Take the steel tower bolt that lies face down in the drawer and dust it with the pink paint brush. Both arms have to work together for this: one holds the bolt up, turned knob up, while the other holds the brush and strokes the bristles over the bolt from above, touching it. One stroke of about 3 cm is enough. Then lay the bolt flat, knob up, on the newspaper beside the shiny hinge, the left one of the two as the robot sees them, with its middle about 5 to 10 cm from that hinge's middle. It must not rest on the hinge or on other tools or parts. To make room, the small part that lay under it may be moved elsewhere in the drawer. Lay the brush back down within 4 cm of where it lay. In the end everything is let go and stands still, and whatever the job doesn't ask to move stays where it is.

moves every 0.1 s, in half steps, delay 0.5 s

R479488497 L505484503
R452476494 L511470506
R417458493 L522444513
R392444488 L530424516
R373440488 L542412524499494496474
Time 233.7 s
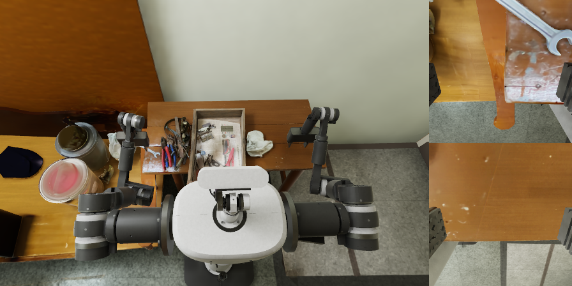C560 R608796417500600500600500502080e618777352 L394798413498600500600502501080e395778347

R369444489503496503500e430472532 L549408529495488494474
R362458487504492505500e429478522 L557428532488476489488
R363470486505490503500 L561448534483466486500
R358488483507490505500 L560464530478462484500
R357500481507490508500 L558472527477462483500
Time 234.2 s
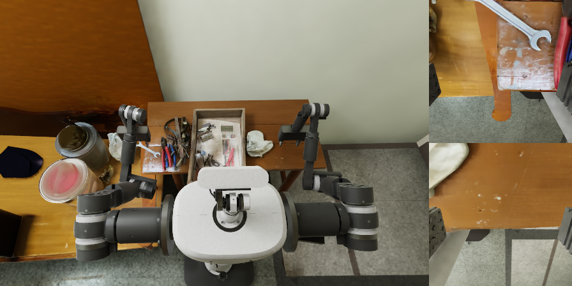C560 R592787415501600499600499500080e608775357 L399785415498600499600502502073e399772355

R357508479507490508500 L556476525479462481500
R356512477507490508500e439494482 L555478527479462481500e529448530
R357514476505488506500e448490486 L555478527477462483500e518452527
R363514479507488505500 L549478526478462484500
R358514477507488508500 L552478526478464484500
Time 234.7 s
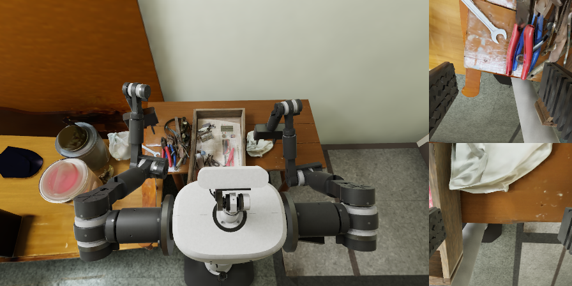C560 R558779412498600504600502504080e588770360 L413770422510598484595495529056e414757371

R357514476505488506500 L554478525477464483500
R359512474505490506500e455474500 L551478525478464484500e506464516
R360510473505490506500e463470509 L547480523481466485500e499476511
R388508484505490503500 L533486519484472488500
R399506482504492505500 L530488516486478491500
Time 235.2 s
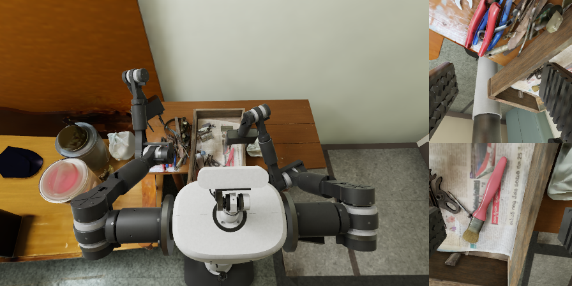C560 R523782409493599511599506512080e571768355 L426765428532590471577493563056e422743378

R426506485504494505500e484478512 L523492512492484494500
R448502486503494503500e503478524 L517496507495488494500e487508501
R479500497 L505500503497494497500e483512499
R492500497 L496508501
R496500495 L498504501
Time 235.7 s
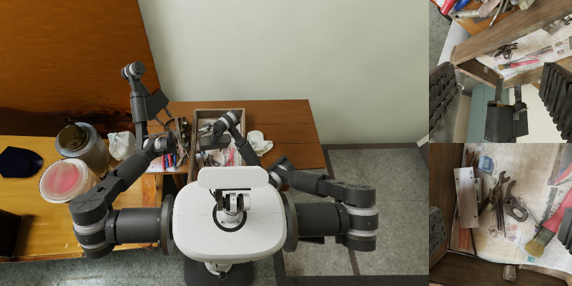C560 R490786405488598515598509519080e559762354 L438760434551580468554499584056e425735382

R496500495
R497500497
L500504500
hold
hold
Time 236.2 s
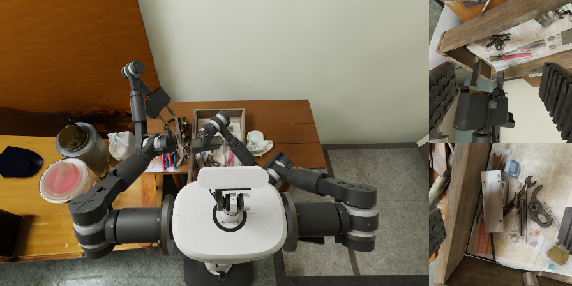C560 R482787404486598517597510521080e557758356 L441758435556577468549501587056e424734382

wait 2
R497518500493498498462
R492538499487496498462
R487562498480494496477
R483578499473492494495e499470530
R486576499476494494500e500468534
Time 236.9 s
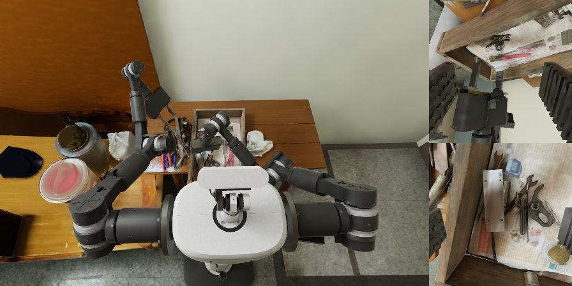C560 R481787403486598517597510522080e557758356 L441758435556577468549500587056e424734382

R495566507485496495500
R494548500492498497500
R497530497
R499514498e512498511
R499506498e512496514
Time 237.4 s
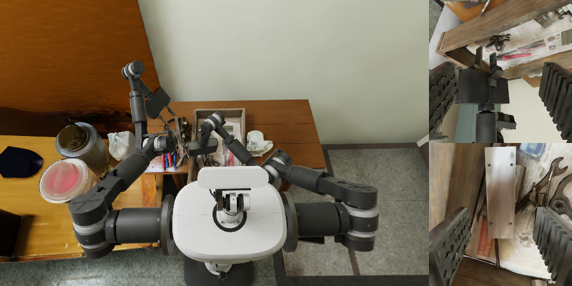C560 R478801402488599500596511525044e556755358 L441758435556577468549500587056e424734382

R504500505
hold
hold
hold
hold
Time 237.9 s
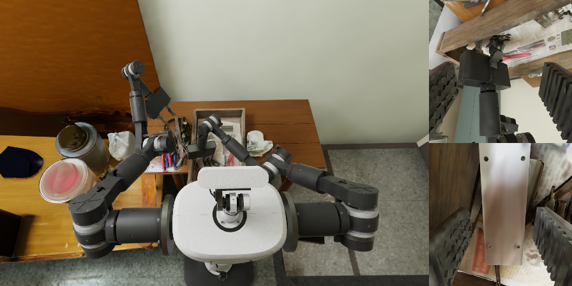C560 R476810402490599494596511526044e555752361 L441758435556577468549500587056e424734382

R500510500
R498520501
R500522500
R502520499501500502500e515500511
R500512500501500502494e516496515
R504506505502498499494
R500500503500500500460
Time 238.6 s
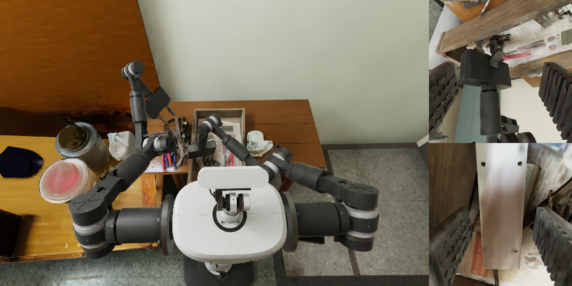C560 R476811403490599494596511526044e556752362 L441758435556577468549500587056e424734382

R499500498500500500461
R499500498500500500469
R499500498500500500469e505492509
R500500500500500500469e505492509
R503500503
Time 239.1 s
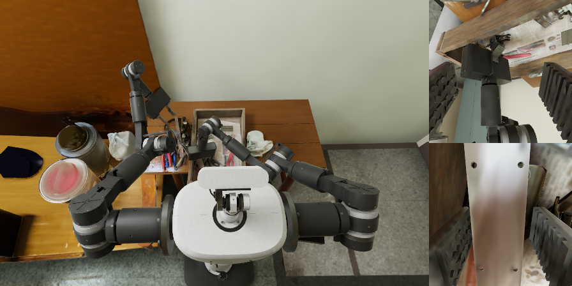C560 R476815403490599495596511526036e558751363 L441758435556577468549500587056e424734382

hold
hold
hold
R506482500 L507500499497498497500
R511464501 L516500497496494493500
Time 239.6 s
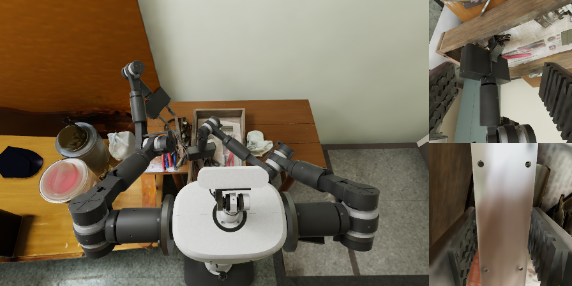C560 R476815402489599495596512526032e558751364 L441758435556577468549500587056e424734382

R517436504 L526500493494490487500
R521414503 L532500491490486485500e505524488
R525400513506494513490e551496535 L542500487489484481500e508530482
R527396522514488525490e578508535 L544504486487482479500
R537424534522484537490 L549502486486478478500
R532448533524480546490 L556500486485480476500
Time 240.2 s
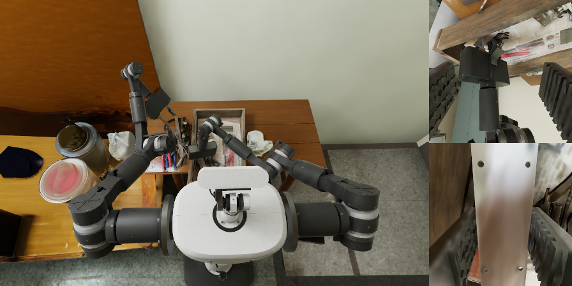C560 R478810402490599494596511526032e560751365 L442758435559574469546500589056e425735381

R538464531524480546490 L555500484485480473500e531536468
R536462532524480546490 L553500485486480475500e523548462
R538464531522482547490 L551506482486480478500
R536464529522482547490 L552504484485480476500
R538466528521480545490 L551508482483480478500
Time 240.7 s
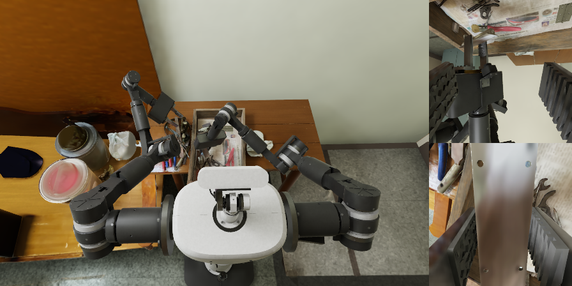C560 R483786407468595503588528538032e576753371 L454758432577558473530504595056e431741376

R536464529521480545490 L550508481483480478500e490580434
R535462531521482545490 L550508481486480478500e489578430
R535464528519482547490 L547512481484480479500
R533464529519482547490 L547510481484482479500
R531464529519482547490 L545508482486482478500e494560426
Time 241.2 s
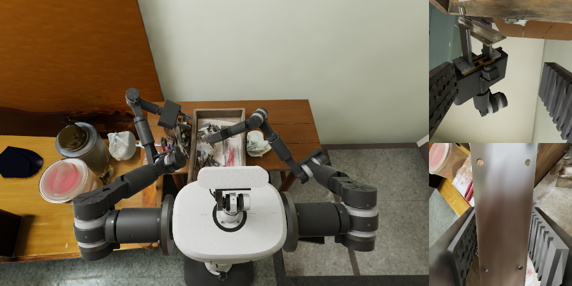C560 R490773414428569511558550564032e601767364 L468757429592535484513512598056e436754366

R528460529519480547490 L540508482487484482500e488552431
R528460529518480545490 L532512482488488486500
R522462526516484539490e450496509 L528508486492490488500
R517466522513486534490e451490516 L525502492494492490500e493526458
R510474518508490525490 L516504491493494492500e479524470
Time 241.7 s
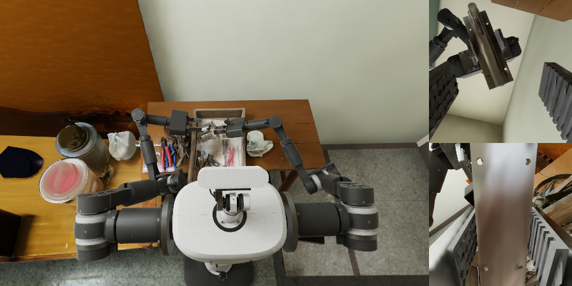C560 R497761421404529504519550584032e611775355 L481756426599513499498524597056e436770349

R506480513503494516490 L509508492496496495500
R504490505502496509490 L506504495
R500496503 Le489506496
Le486506499
hold
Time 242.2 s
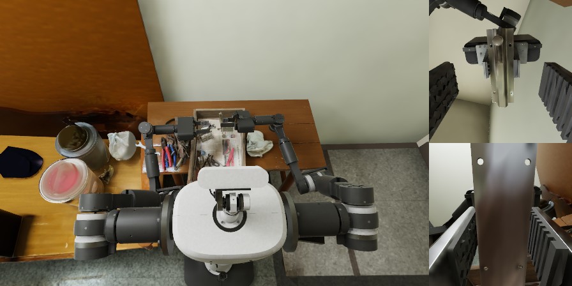C560 R504752427401494490488537592032e603776355 L489757423600501509491533594056e435779337

hold
hold
L525502505498494501500
L550506509498486504500
L572504509498484501500e504516465
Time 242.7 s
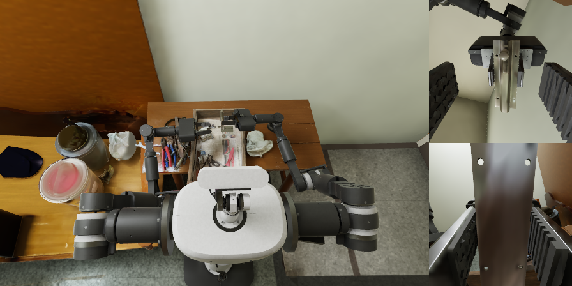C560 R504751428401489487484535592032e600774357 L490757423599499510490534594056e433781333

L580508507498484501500e491520465
L562512502498494504500
L543506500
L520500504500500500460e483504504
L508498501502500499460e477508501
L499506498501500502461
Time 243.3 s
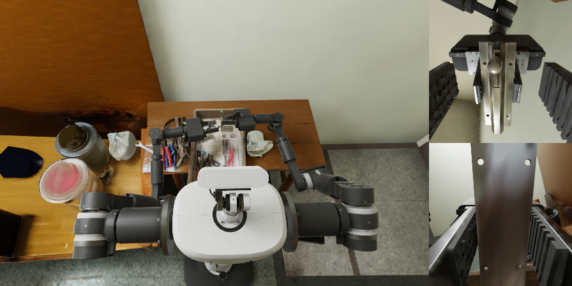C560 R504750428401489487484535592032e600774357 L501758426598501521480534592056e436782329

L500502500500500500469
L500500500500500500469
L500500500500500500469
hold
hold
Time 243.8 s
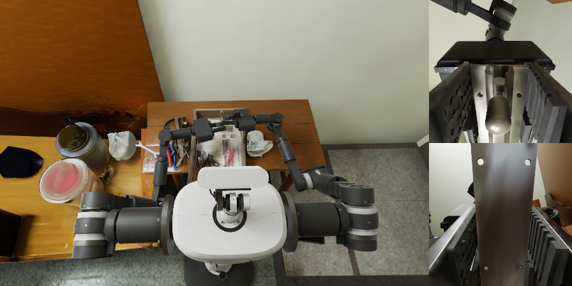C560 R504750428401489487484534592032e600774357 L509759426597502523478535591032e434784328

hold
hold
R500500500500500500523
R500500500500500500523
R500500500500500500517
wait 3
R523502502 L480500496
R544506504 L461500492
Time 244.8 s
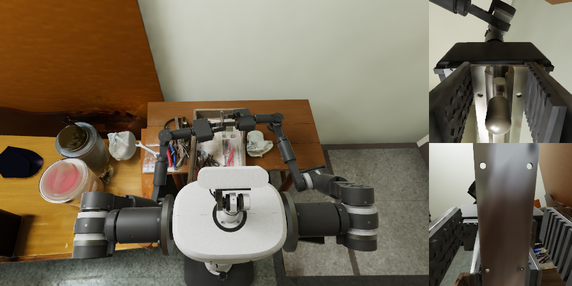C560 R504750428401489487484534592054e601774357 L508759426597502523478535591032e433784328

R548516506491514487526 L452502494503506519490e411510532
R544526504481524475526 L452506499505512536490e378498567
R526534493478528469512 L456506504511518546490
R508534493477532464500 L464504510511520549490
R501532489477534464500 L468500515511518549490
R501530489477532464500e533506480 L469498513511518549490
R499530487475532466500e520498496 L468498512509520547490
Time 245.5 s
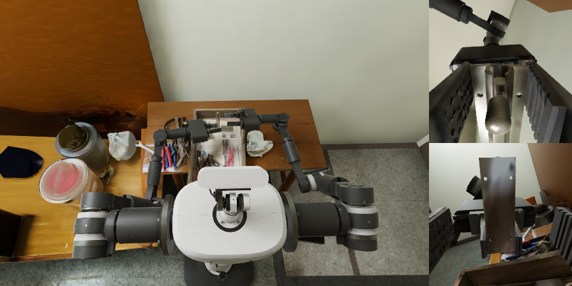C560 R511751429400494494492541591074e606776354 L502760425598510520478533592032e424784332

R498524491475532466500 L468498515509520547490
R498524489477532464500 L468498515509518550490
R498520491478532466500 L469498513509518550490
R496520493478530466500 L471496512509520547490e514426565
R493516492478530466500 L469496513509520547490e524428556
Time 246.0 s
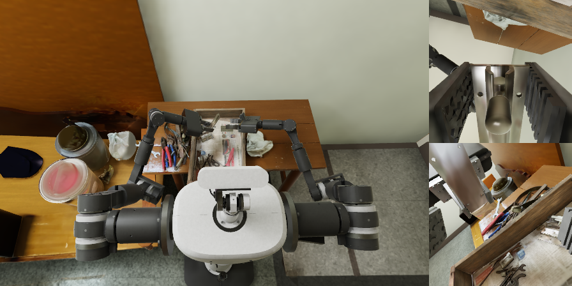C560 R513760429407528522535558574080e618779347 L493762426586551505484517597032e406773355

R491514492477532467500 L474496509509518547490
R489516491477532467500 L474496509509518547490
R488514492477530467500e428452554 L472498511508520546490
R488514492475530468500e427448553 L474498512508518546490
R490510495481524472500 L479496510507514539490
